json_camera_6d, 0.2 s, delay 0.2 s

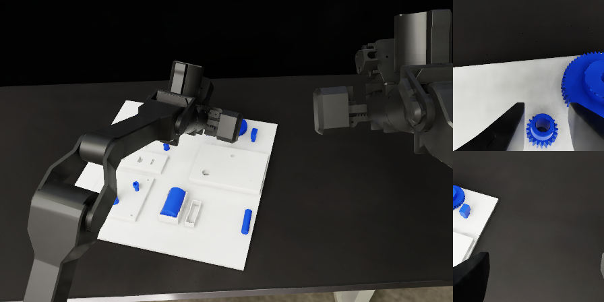R 209 -68 653, -5 -13 99, 100 -8 4, 58. L -43 -73 961, 27 -9 96, 94 25 -24, 23. Camera 716, -1 -68 -73
{"right": {"position": [0.209, -0.068, 0.653], "rotation": [-0.078, -0.988, -0.131, 0.996, -0.084, 0.035], "gripper": 0.058}, "left": {"position": [-0.043, -0.073, 0.961], "rotation": [0.223, -0.963, -0.150, 0.938, 0.254, -0.237], "gripper": 0.023}}

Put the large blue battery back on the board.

{"right": {"position": [0.144, -0.041, 0.684], "rotation": [-0.299, -0.954, -0.013, 0.943, -0.297, 0.149], "gripper": 0.064}, "left": {"position": [-0.078, -0.085, 0.888], "rotation": [0.190, -0.971, -0.144, 0.955, 0.216, -0.201], "gripper": 0.031}}
